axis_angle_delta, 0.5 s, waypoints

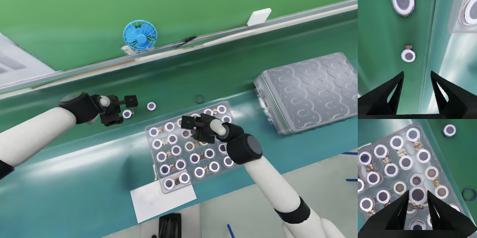R 442 -121 50, 4 47 -88, 99 -12 -2, 41. L 509 203 47, 0 1 -100, -94 -33 0, 61. Camera 348 -59 589, 26 0 -97, 0 -100 0

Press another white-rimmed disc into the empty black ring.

right position: 11.1 -2.4 0.6; rotation: 0.00 -0.03 -1.00 32.3; gripper: 3.5
left position: 0.0 0.0 0.0; gripper: 6.2
